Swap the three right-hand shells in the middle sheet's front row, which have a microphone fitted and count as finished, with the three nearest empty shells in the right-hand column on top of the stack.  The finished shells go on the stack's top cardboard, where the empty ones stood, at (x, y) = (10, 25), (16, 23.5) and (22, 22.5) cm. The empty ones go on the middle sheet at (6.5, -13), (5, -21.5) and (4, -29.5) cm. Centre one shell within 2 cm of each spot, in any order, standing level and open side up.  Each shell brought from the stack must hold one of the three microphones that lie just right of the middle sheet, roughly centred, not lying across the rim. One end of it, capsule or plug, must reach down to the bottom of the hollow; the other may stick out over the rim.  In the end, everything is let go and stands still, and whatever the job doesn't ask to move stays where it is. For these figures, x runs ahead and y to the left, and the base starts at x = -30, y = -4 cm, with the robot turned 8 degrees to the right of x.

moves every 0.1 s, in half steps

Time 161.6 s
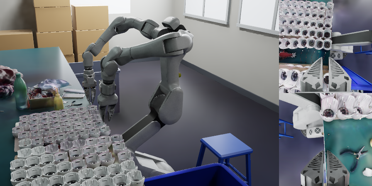C520 R412708773504599488404500471012e473578818 L454675629491597522592500540024e534552589 E500539

R499502496500500500488
R499502496500500500488
R501502496
R501500496
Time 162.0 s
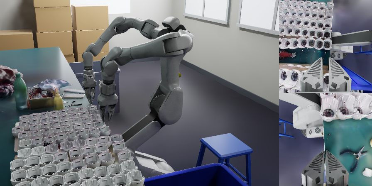C520 R412708773504599488404500470003e473578818 L454675629491597522592500540024e534552589 E500539

R501488496
R501474496
R499450497
R494432498
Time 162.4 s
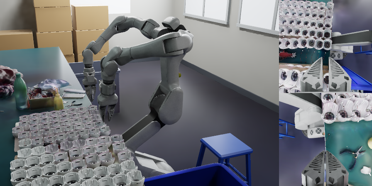C520 R413702773505599488404501471003e475577819 L454675629491597522592500540024e534552589 E500539

R491440497e522502514
R491456497e517506511
R497480497
R497490497
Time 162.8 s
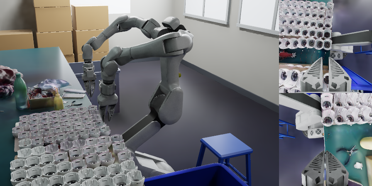C520 R412695773504599488404500471003e478576821 L454675629491597522592500540024e534552589 E500539

hold
hold
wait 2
R502490490502500501497
R506482477506498502497
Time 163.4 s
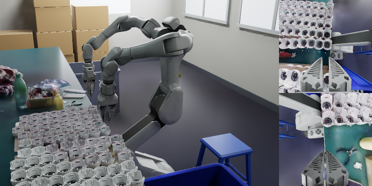C520 R412694771504599489404500471003e477575820 L454675629491597522592500540024e534552589 E500539

R513472445511494504497
R518468419517492506497
R526472392523488508497
R538484384527486508497
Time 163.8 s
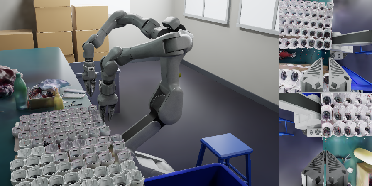C520 R415687753498600500406498466003e466567810 L454675629491597522592500540024e534552589 E500539

R545492382530486506497
R546496385531486507497
R546498385531484509497e419508330
R546496385528484510497e441518317
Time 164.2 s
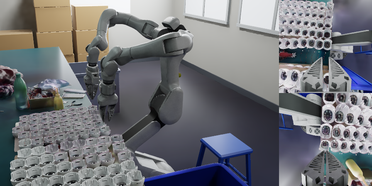C520 R420683731491598517409498458003e450563785 L454675629491597522592500540024e534552589 E500539

R547498387529488508497
R540494385528486510497
R537504398522488510497
R532514416516490508497
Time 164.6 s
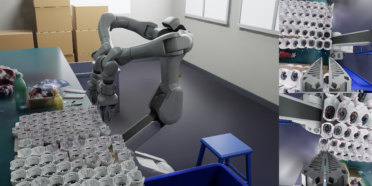C520 R427682708481592534413500451003e447567747 L454675629491597522592500540024e534552589 E500539

R524538451511494504497e523518406
R514556473506496502497e517526442
R505556485
R509552493
